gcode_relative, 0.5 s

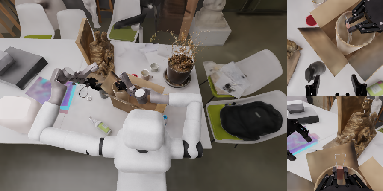R 475 199 314, 62 71 -33, 76 -66 0, 14. L 445 330 316, 28 -48 -83, -86 -50 -1, 69. Camera -140 2 1215, 49 0 -87, 3 -100 1

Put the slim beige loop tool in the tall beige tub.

T1 G91 G1 X1.1 Y1.2 Z-12.3 A-6.8 B5.7 C-0.3 S12.3
T2 G91 G1 X0.0 Y0.0 Z0.0 A0.0 B0.0 C0.0 S70.2
